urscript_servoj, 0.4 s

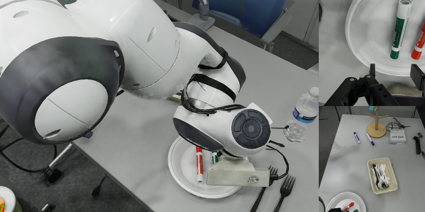R joints -14 32 1 -118 68 156 -113, 622 -125 77, 40 29 -87, -61 79 -2, 58. Camera 107 -338 841, 50 43 -75, 65 -76 0
servoj([-0.2511, 0.5585, 0.0097, -2.0533, 1.1794, 2.7243, -1.9801])
rq_move(88)

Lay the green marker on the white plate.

servoj([-0.2135, 0.3605, -0.0489, -2.1505, 1.0296, 2.6334, -1.8053])
rq_move(0)
